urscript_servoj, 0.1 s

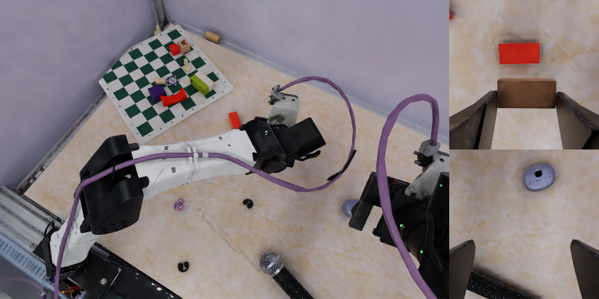R joints 16 86 83 -48 4 5, 372 -212 221, 59 11 -80, 17 -99 -1, 87. L joints -38 129 110 -44 -32 -49, 456 30 90, 62 17 -76, 29 -96 3, 52. Camera 142 -5 753, 35 19 -92, 49 -87 1
servoj([0.2720, 1.5039, 1.4457, -0.8393, 0.0685, 0.0857]) # right
rq_move(0) # right
servoj([-0.6693, 2.2509, 1.9228, -0.7602, -0.5546, -0.8485]) # left
rq_move(104) # left

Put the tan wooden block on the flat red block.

servoj([-0.6737, 2.2880, 1.9198, -0.7511, -0.6018, -0.8606]) # left
rq_move(224) # left
